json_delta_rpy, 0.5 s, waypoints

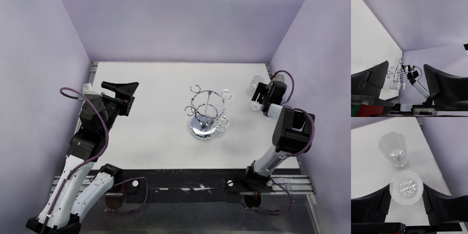R 441 -437 102, 84 -26 -48, -30 -95 -2, 68. L 246 198 374, 96 -25 -10, 2 -28 96, 86. Camera -203 58 957, 51 -3 -86, -1 -100 3

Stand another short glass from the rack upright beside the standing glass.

{"right": {"position": {"x": 5.0, "y": -2.4, "z": -10.0}, "rotation": {"roll": -1.5, "pitch": -0.5, "yaw": 0.5}, "grip": 0.63}, "left": {"position": {"x": -0.8, "y": 0.3, "z": 0.8}, "rotation": {"roll": -0.1, "pitch": -0.2, "yaw": 0.0}, "grip": 1.00}}
